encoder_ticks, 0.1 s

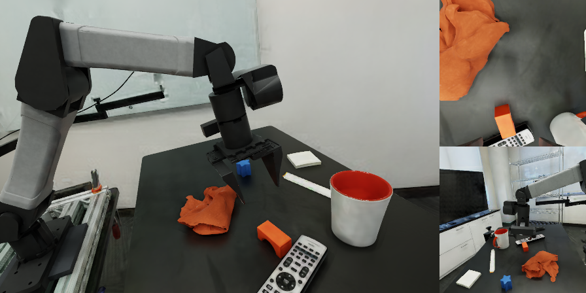R joints -12 127 113 -68 0 -103, 458 -140 102, 14 -3 -99, 99 2 14, 74. Camera 310 -451 354, 24 88 -40, 94 -32 -15
1914,3496,3336,1280,2050,880,74

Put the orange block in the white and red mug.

1909,3556,3370,1244,2122,753,74
